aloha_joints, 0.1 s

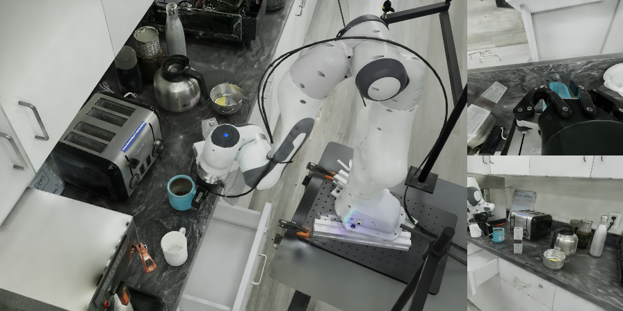R joints 27 2 3 -148 -21 162 45, 434 246 58, 25 0 -97, -4 100 -1, 55. Camera -20 952 1315, 27 -56 -78, -90 -44 0
[0.467, 0.035, 0.049, -2.577, -0.366, 2.825, 0.791, 0.63]

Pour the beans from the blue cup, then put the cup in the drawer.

[0.467, 0.064, 0.042, -2.554, -0.408, 2.844, 0.843, 0.57]
